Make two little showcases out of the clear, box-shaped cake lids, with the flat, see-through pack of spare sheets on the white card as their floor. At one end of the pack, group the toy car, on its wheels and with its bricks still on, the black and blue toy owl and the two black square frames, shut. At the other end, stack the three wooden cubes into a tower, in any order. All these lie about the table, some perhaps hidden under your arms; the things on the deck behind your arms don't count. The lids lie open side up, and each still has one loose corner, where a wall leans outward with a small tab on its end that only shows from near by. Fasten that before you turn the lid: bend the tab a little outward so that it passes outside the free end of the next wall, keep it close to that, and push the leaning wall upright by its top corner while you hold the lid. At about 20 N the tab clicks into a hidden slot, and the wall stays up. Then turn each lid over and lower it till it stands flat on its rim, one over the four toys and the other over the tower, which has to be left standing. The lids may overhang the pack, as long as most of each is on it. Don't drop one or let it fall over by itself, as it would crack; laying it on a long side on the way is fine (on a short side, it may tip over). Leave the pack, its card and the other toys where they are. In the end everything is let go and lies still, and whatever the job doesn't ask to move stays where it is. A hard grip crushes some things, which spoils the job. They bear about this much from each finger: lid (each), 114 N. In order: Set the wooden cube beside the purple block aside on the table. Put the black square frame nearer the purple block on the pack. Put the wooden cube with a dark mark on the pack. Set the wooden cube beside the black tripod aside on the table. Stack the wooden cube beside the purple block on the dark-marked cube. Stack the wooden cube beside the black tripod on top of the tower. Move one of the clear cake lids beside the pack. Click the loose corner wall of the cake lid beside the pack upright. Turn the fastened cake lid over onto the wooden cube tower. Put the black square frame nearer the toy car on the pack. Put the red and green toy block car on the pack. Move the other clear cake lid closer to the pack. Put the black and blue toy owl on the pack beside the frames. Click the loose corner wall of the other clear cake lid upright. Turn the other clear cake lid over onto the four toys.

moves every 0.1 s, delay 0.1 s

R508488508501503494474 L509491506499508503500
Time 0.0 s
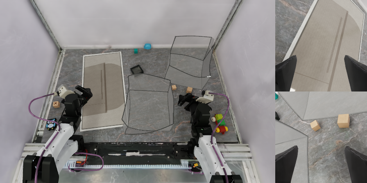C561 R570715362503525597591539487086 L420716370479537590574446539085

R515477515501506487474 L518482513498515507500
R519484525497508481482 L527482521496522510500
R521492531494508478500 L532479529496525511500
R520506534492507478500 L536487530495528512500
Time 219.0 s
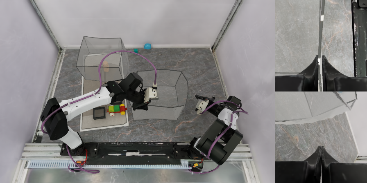C561 R580711362433525570534426559000 L513703338574567491495492400004

R499502499 L501519517508495502497
R500502499 L501517516508495502497
L501516516507495503497
L501514516507495503497
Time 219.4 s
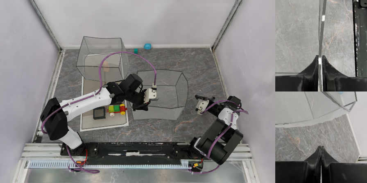C561 R579711362432524569535428560000 L513704338574567491496492400004

L501513516507495503497
L501513516507495503497
L500513516507495503497
L500513515507495503497
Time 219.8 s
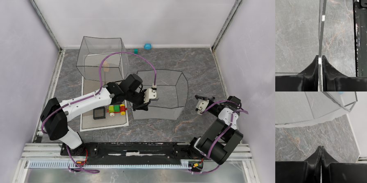C561 R579711362432524569535428560000 L514704339574567492496493400004

L500512514506495503497
L499509512505496503497
L499506509503497502497
L498503505
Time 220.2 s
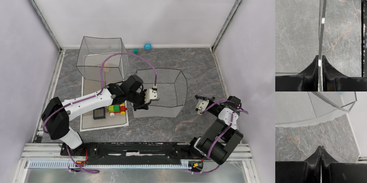C561 R579711362432524569535428560000 L514707341573568497499497400004

L498500502
hold
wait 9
R512499505498508500500 L495503496498500503540
R523496511497517499500 L491506493497500505540
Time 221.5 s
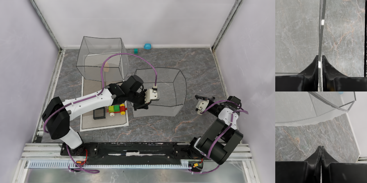C561 R580712362433525570535428560000 L514708342573569499500498400009

R528494515497522498500 L493490496499501504540
R528488519498524497500 L497473500502502501537
R522488518499519498500 L500470503503502499533
R517491518499517499500 L503457508508503494521
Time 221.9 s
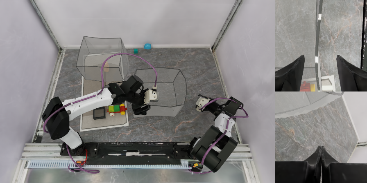C561 R586711364446528579544429555000 L511707341569572497500496400066

R513494518499515500500 L500454509511504492500
R512494519499516499500 L499447511514505491500
R513492522499517498500 L495441518519506488500
R515490525500519497500 L490441523521506487500
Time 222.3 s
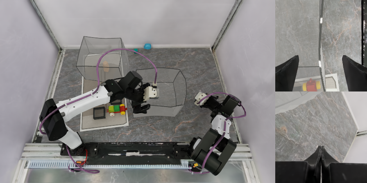C561 R588712368456531584551431552000 L512698342573569500497503400077

R514490521501517498500 L489454520518506489500
R513490522501516498500 L487460524517506490500
R511491523501515498500 L488463528516508490500
R509492523501513497500 L488465529515508491500
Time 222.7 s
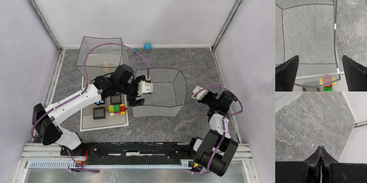C561 R590712373468535588556432547000 L507688349578562509495519402077

R507488524502509496500 L488464533515508491500
R509484525504507495500 L489465533514509491500
R508481526505505494500 L490468533513509492500
R505481523506501494500 L490473537511508493500
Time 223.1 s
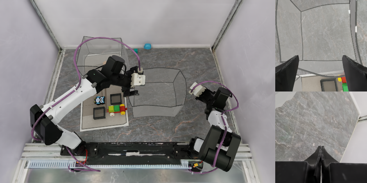C561 R590715377474540588557433547000 L502680361582556514495532405077

R502483520506498495500 L492480538509509494500
R501484518507495495500 L492483538508509495500
R499484514508492494500 L492484539509509495500
R496484509509489494500 L492483539510509495500
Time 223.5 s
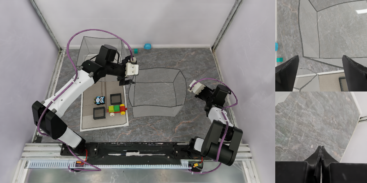C561 R590716379473542587556433549000 L497676374584552517494540408077

R495483506509487495500 L492482539510510495500
R497482506509489496500 L496486527508509495500
R496486502507489497500 L497487527509509495500
R494487500507488497500 L497486528511509494500
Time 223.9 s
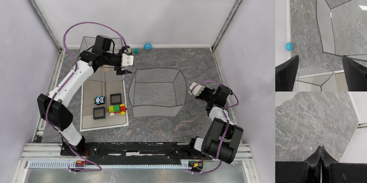C561 R590716379467540585550430552000 L494673387586548518492547412077

R494488497507487498500 L495482538514509493500
R495488499506489498500 L496485531511507494500
R492490495506488499500 L495489532514508493500
R490491493506486499500 L496490533518509492500
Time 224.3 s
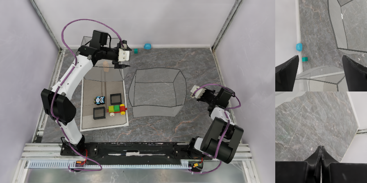C561 R589716377460539583545429554000 L491672397588544519490555417077

R491491492506487499500 L495489534519508491500
R488492488507485500500 L492502530522508491500
R485492484508483501500 L492516520524509490500
R486491487507485501500 L496517510519508492500
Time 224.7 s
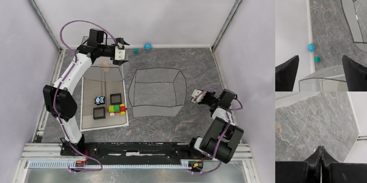C561 R588717374452537580539428557000 L488674406590537521490566426077

R485490487507486502500 L497514498519508492500
R483490488507487502500 L500499489521508491500
R484488487508487503500 L500506480521508490500
R487488491507490502500 L500498485517507492500
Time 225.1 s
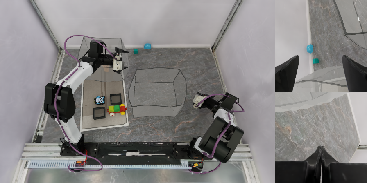C561 R585718369443533575534427558000 L487688404593532520490572432077

R486488491507491502500 L501497485518506492500
R484487491507491503500 L502498484518506492500
R482487489507491503500 L501510474517506492500
R485488491506493503500 L502503481514505493500
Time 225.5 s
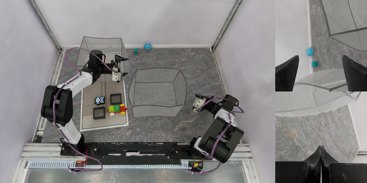C561 R582717366438530572531425558000 L486696398594526520491579439077

R484489492505493503500 L504501481514505493500
R482492492505492504500 L506500480514505493500
R479493492504492504500 L506511472512506493500
R476493493504491504500 L507517470510506494500
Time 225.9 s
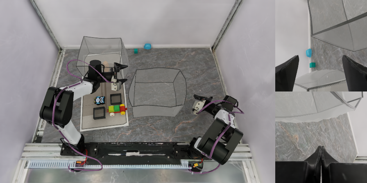C561 R579716365434527570529424557000 L485703392595522521493584446077

R474493495503490503500 L510517471510507494500
R477492497504491503500 L510512477509506494500
R477492498503491503500 L511519481505506495500
R477493499503491503500 L512527483501505497500
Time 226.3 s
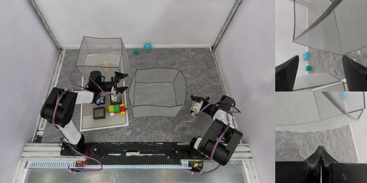C561 R574716364430526566527423559000 L486711384596518520494587451077

R481492500503492503500 L511521487500505497500
R481492500503492503500 L514516494499504498500
R481492499502492504500 L515507503500504497500
R478491497501491506500 L520502500501506497500
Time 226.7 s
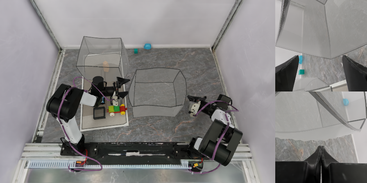C561 R570716364426525562523423560000 L488719381597517517493587450077

R477490495501491508500 L523497498501508497500
R479490493500491510500 L525488490503511496500
R480490492499492511500 L524484486503513495500
R479490492499492511500 L522486482503514495500
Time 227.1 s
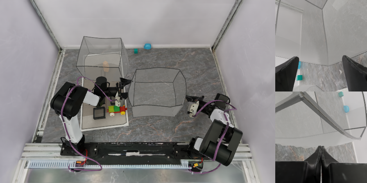C561 R566715363422523558522423560000 L492721381598517514492586450077

R478489491499491511500 L525484478503516494500
R476489490500490512500 L527484475504518494500
R475489489500490512500 L529483473504519494500
R474489488500489512500 L531483471504520494500
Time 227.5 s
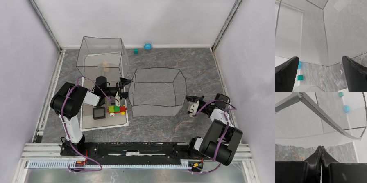C561 R566715363422523558522424560000 L492720381598516514493587450077

R473489488500489513500 L532482469504522494500
R472489487499488513500 L534481467504523493500
R471488486499488514500 L535480464505524493500
R470488486499488514500 L536480463505524493500
R470488486498488514500 L536480463505524493500
R470488486498488514500 L536480463505524493500
R470488486498488514500 L536480463505524493500
R470488486498488514500 L536480464505524493500
R470488485498488514500 L536480463505524493500
R470488486498488514500 L536480463505524493500
R470488486498488514500 L536480464505524493500
R470488486498488514500 L536480463505524493500
R470475487497488516500 L533467464499528492500
R470463488496488517500 L530455464492531491500
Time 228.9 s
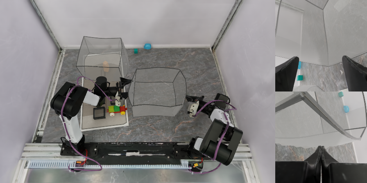C561 R566715363422523558522423560000 L492720381598516514493587450077

R469454490497487517500 L527446463484531491500
R468450490499486516500 L524438457478532490500
R466462487499486516500 L522448454483530491500
R464464485498485516500 L520451454480527492500
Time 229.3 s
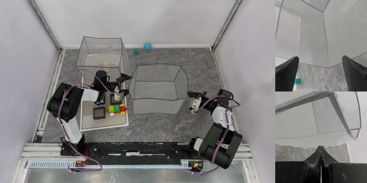C561 R568707366423523559522422558000 L493713382599515507492579440077

R462464484499483516500 L517452456477524493500
R461457487500482515500 L515445458474521492500
R461453489501482515500 L514438458473519492500
R460455487498482517500 L512440458473517492500
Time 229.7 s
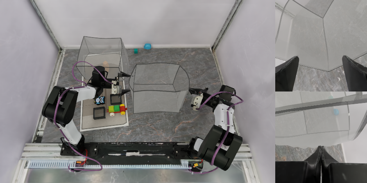C561 R567699368422522558520420557000 L492706379599514502493563423078

R459458485494482518500 L511443460473514492500
R457458484489482521500 L509446462473512492500
R456460483486482523500 L508449465473509493500
R454464481482482525500 L506452466473508493500
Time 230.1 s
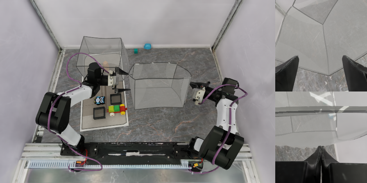C561 R567690371420522556518420557000 L490696375599510502498540408078

R454465480478483526500 L505454468474506494500
R452466478474483528500 L503458470474504494500
R451467476472484529500 L502462471474502494500
R451469474469484529500 L501467472473501494500
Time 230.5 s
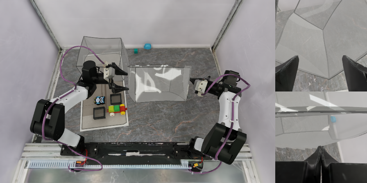C561 R565684373418523552523429567000 L488686370600506504503515401078

R451470472468485530500 L500473473472500494500
R450470471466485530500 L499480474471499495500
R450471469465486529500 L499485475471499495500
R450470469465486529500 L498487477471498494500
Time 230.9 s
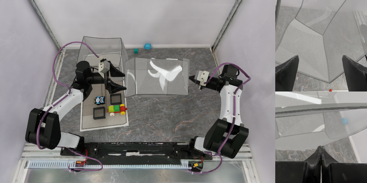C561 R561681373415524547530448580000 L484679365600503509509489401078

R450471469464487528500 L497489478470497494500
R450474468463488528500 L496492479470497493500
R451474467463488527500 L496491480471497493500
R451475467462488526500 L495492482472497492500
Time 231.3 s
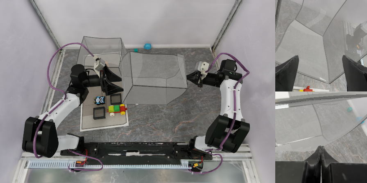C561 R557679372412525541534472590000 L481677360599502515514461409078

R452477467461488525500 L495492484472497492500
R452479466461489524500 L494493485473496491500
R453479465460490523500 L493492486474496491500
R453480465460490522500 L493493487474496490500
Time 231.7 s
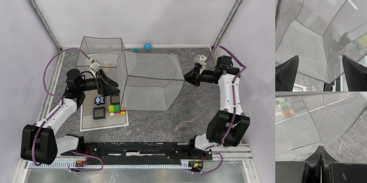C561 R553680371410526535536499593000 L477677356598501520516436425078

R454480466460490520500 L493494489474496490500
R455482466459491519500 L492496491474496490500
R455483466459491518500 L492497492474496490500
R456484466459492517500 L491497493475495490500
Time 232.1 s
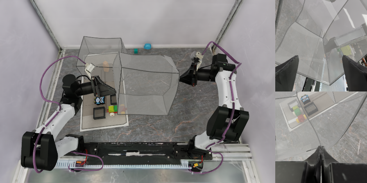C561 R549681370408527529536525590000 L473678353597500526515417447078

R457483467459492516500 L491498493475495490500
R457484468459492515500 L491499494474495491500
R457484468459493515500 L491500495474495491500
R458484469459493514500 L492501495473495491500
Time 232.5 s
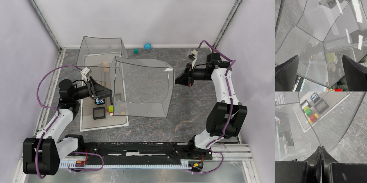C561 R544684368407531522535549580000 L468680351594500534511405471078

R458485469459494513500 L492502493472496491500
R458485470460494512500 L492503493471496492500
R458486470460495511500 L492503494471496493500
R458485471461495510500 L492504494470495493500
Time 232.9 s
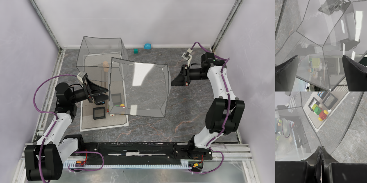C561 R540686367407534516536569562000 L463681351591504541506400496078

R458485472461496510500 L492505493469496494500
R461483474469495511500 L496502494476498495500
R462482474472495510500 L498500493478499496500
R463481474474495511500 L499496494481499496500
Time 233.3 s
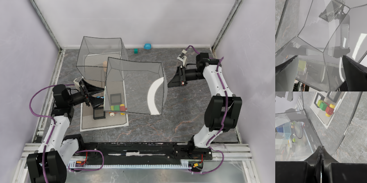C561 R537689366409539511540582541000 L459684350587512547501403523078

R462480474474495511500 L498496494481499497500
R461481473474495511500 L497496494482499497500
R462482473474495511500 L498495493482499497500
R461482472474495511500 L498494492482500498500
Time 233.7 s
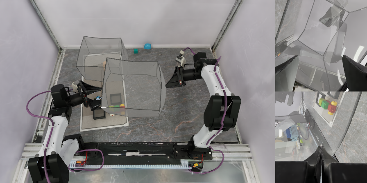C561 R534690365410542509543586527000 L456685351583520551497408540078

R463481473477495511500 L501493491486502498500
R466480475481494511500 L504491490491504497500
R469479475485493512500 L508491489495507496500
R470478476488492512500 L509490489498508495500
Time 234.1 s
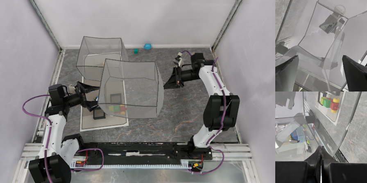C561 R533691364410543508544588517000 L454686351580527554496413550078

R470477476489491513500 L509489490500508496500
R470477476490491513500 L509489490500508496500
R470476476490491513500 L510488490501508496500
R470475476490491513500 L510488491501508496500
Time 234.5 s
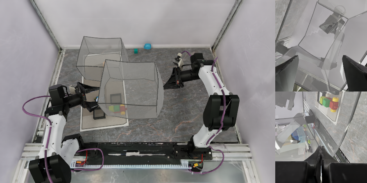C561 R532691364410544508544588515000 L454687351580528553496414551078

R470475476490491514500 L509487491502508496500
R470475476490491514500 L510487491502509496500
R459478479493490511500 L495487493502505497500
R448482482495489509500 L480487496502501498500
R447483483496489508500 L478487496502501498500
R444485485497489507500 L478485491503503496500
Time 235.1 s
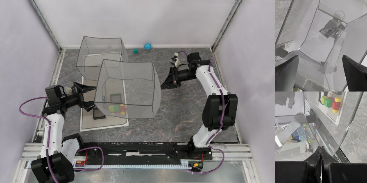C561 R527691364410543505544589516000 L448688353574531559496414551078

R443488487498489506500 L480485486502505494500
R438490490500488505500 L477484484503504492500
R436493494502488505500 L477485484504503492500
R437494499503489504500 L481486484504502491500
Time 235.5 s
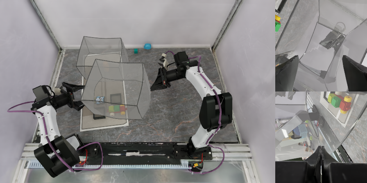C561 R514692362410544496542589517000 L434690355566538565497415553078

R439492502506490504500 L483484484505501490500
R440494504509489505500 L486489486506499490500
R440498503510488506500 L488495488506496491500
R444500502510487506500 L493498490505495491500
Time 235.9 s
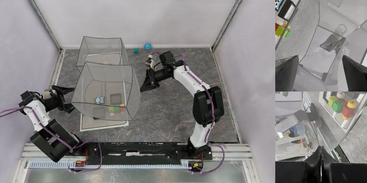C561 R501697363412547489544587520000 L421693353559541569497415553078

R454508500509488507500 L504509491504497489500
R464514496509489508500 L512522492502498487500
R470507492508490509500 L518518493501500485500
R471507489508490511500 L518517495502501486500
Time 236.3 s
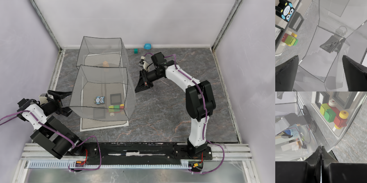C561 R496706367415551487547585524000 L417700351553541574497414550078

R470507489508490512500 L517516497502502486500
R470512487507490512500 L518524496501503485500
R470512488506490512500 L518526496501503485500
R470503488506490513500 L518516496501503485500
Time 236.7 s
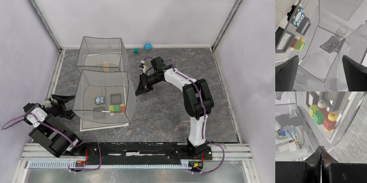C561 R496716367415552488548584525000 L417710351552541575496414550078

R470498488507490513500 L519511496502503486500
R469494487507490513500 L519507495502503486500
R470493487506490513500 L520508495501503485500
R470491487506490512500 L520505494501503485500
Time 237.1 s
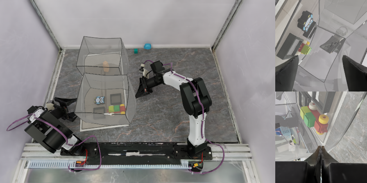C561 R496723367415552488548584525000 L417717351552541575496414550078

R470488487506490512500 L520502494501503486500
R470486486505490512500 L521501494501503485500
R470487486505490512500 L521501493500503485500
R471489485504490512500 L522503492499503485500
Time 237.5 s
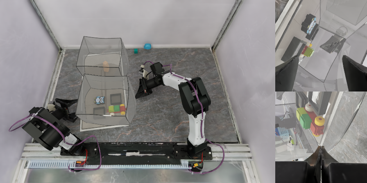C561 R495725368415552489547584527000 L416720351552539576496413548078

R471490485504490512500 L523504491498503485500
R472491484503490511500 L523505491497503485500
R472491483503490511500 L523504490496503485500
R472491483502491510500 L524503489495503485500
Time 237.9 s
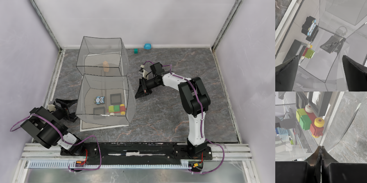C561 R495726368414550489546584528000 L416721352553537577496411546078

R473491483502491510500 L524501489495503485500
R473491484502491509500 L524501489495503485500
R473491484502491509500 L524501489495503485500
R473491483502491509500 L524501489494503485500
